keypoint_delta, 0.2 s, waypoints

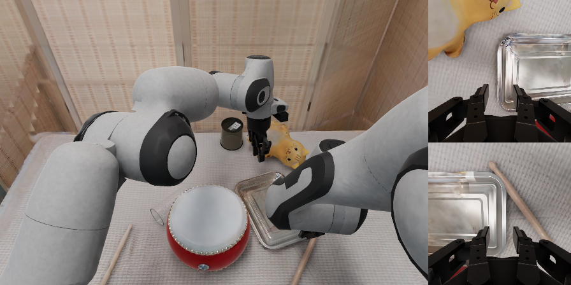R 230 729 418, -2 100 6, 32 6 -94, 34. L 144 712 682, 7 98 -20, 31 -21 -93, 34. Camera 834, -1 69 72, 100 1 0

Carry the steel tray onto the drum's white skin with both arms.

R499518501498501503502501495 L501521495497501502499500494
